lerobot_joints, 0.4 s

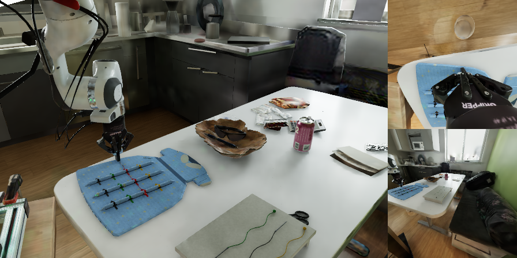R joints 33 34 16 -123 -22 155 143, 346 433 20, -1 0 -100, 97 22 -1, 1. Camera 277 -510 572, 32 84 -44, 93 -36 0
{"j1.pos": 33.0, "j2.pos": 34.0, "j3.pos": 16.5, "j4.pos": -122.9, "j5.pos": -22.1, "j6.pos": 155.3, "j7.pos": 143.4, "grip.pos": 1}

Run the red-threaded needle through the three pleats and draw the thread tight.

{"j1.pos": 32.8, "j2.pos": 33.7, "j3.pos": 16.5, "j4.pos": -123.2, "j5.pos": -22.0, "j6.pos": 155.3, "j7.pos": 143.3, "grip.pos": 18}
